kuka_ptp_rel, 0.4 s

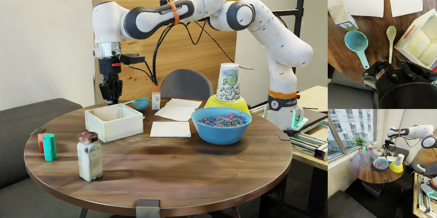R joints -21 47 6 -57 5 105 39, 748 -191 38, 6 17 -98, 84 52 14, 28. Camera 1388 808 431, -62 -71 -32, -75 66 0

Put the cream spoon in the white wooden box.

PTP_REL {A1 0.21, A2 0.47, A3 0.01, A4 -1.43, A5 0.01, A6 1.97, A7 0.00}
GRIP(27.7)
